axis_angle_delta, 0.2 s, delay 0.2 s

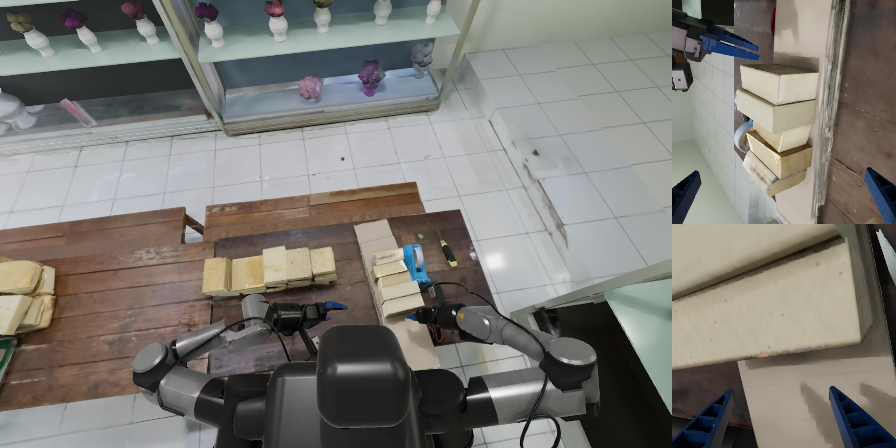R 245 -282 127, 18 44 -88, 0 -89 -45, 62. L 244 15 258, 11 -81 -57, -18 55 -81, 101. Camera 74 8 1259, 45 0 -89, -2 -100 -1

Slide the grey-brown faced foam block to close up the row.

right position: -1.4 -5.2 7.0; rotation: 0.21 0.18 -0.96 37.5; gripper: 6.2
left position: 0.0 0.0 0.0; gripper: 10.1
